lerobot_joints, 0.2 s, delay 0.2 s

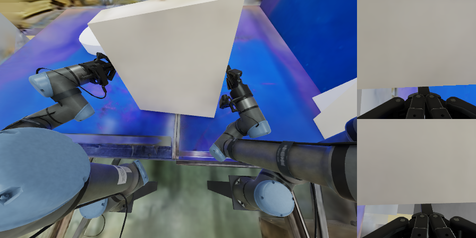R joints -44 -99 -142 73 63 -109, 515 -220 394, 95 26 18, -23 16 96, 0. L joints -54 -88 -124 -7 32 115, 603 320 375, 81 -48 -33, -35 4 -93, 0. Camera 70 1 749, 47 2 -88, -1 -100 -3
{"right_j1.pos": -43.7, "right_j2.pos": -98.6, "right_j3.pos": -142.2, "right_j4.pos": 72.7, "right_j5.pos": 62.7, "right_j6.pos": -109.0, "right_grip.pos": 0, "left_j1.pos": -53.6, "left_j2.pos": -87.7, "left_j3.pos": -124.5, "left_j4.pos": -6.5, "left_j5.pos": 31.5, "left_j6.pos": 115.2, "left_grip.pos": 0}

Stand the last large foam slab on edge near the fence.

{"right_j1.pos": -48.7, "right_j2.pos": -97.6, "right_j3.pos": -143.5, "right_j4.pos": 72.5, "right_j5.pos": 68.2, "right_j6.pos": -107.8, "right_grip.pos": 0, "left_j1.pos": -57.4, "left_j2.pos": -87.1, "left_j3.pos": -125.4, "left_j4.pos": -2.4, "left_j5.pos": 34.1, "left_j6.pos": 111.2, "left_grip.pos": 0}
